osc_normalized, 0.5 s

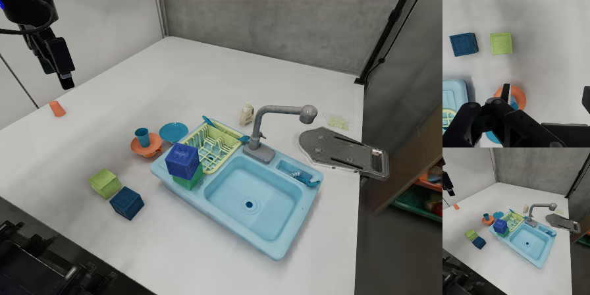R 467 128 310, -9 8 -99, 27 96 6, 80. Camera 218 -361 554, 63 28 -72, 41 -91 1

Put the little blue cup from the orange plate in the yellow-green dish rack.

[0.367, -0.260, -0.603, -0.088, -0.117, 0.029, -0.52]
